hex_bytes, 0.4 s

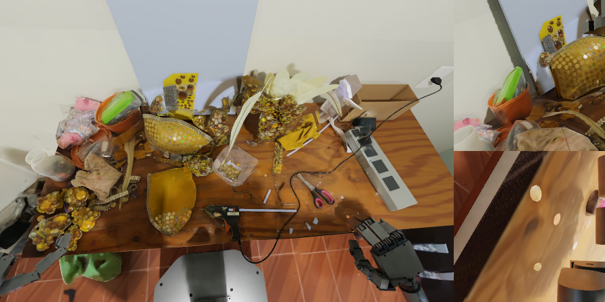R 474 646 38, -26 80 54, 3 56 -83, 32, tips -60 -70 134, -66 -108 131, -42 -126 130, -6 -90 65. L -416 497 21, -8 35 93, 100 2 8, 129, tips -62 47 147, -95 192 126, -73 218 119, -11 105 32. Camera 674, 8 90 44, 100 -9 0

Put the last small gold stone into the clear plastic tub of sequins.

82984184C800800800B9B800800800800800800800800800800800800800800800800800800000800800800800800800800800800800800800
